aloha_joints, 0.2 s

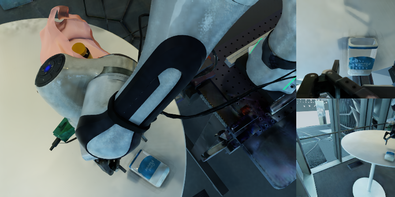R joints 7 23 -15 -125 34 127 -145, 492 6 76, -18 40 -90, -92 -39 1, 88. Camera 541 146 806, -21 -32 -93, -83 55 0
[0.120, 0.408, -0.268, -2.173, 0.596, 2.208, -2.534, 1.00]

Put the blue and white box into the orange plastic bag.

[0.119, 0.477, -0.243, -2.167, 0.634, 2.275, -2.572, 1.00]
